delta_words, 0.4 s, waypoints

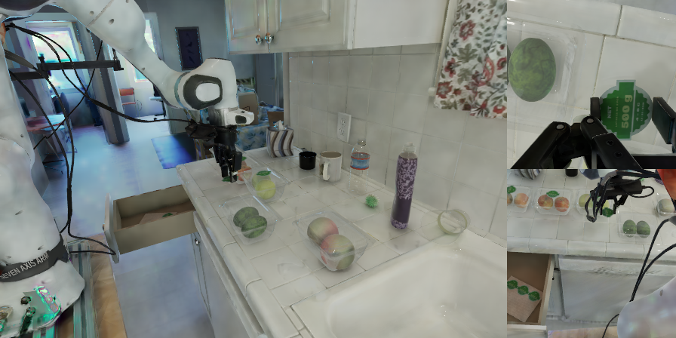R -98 364 824, 1 100 -3, -57 3 82, 49. Camera 489, -2 38 92, 100 6 0

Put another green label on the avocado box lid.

R right 57 up 1 near 103 tipaway 2 cw 9 close 40
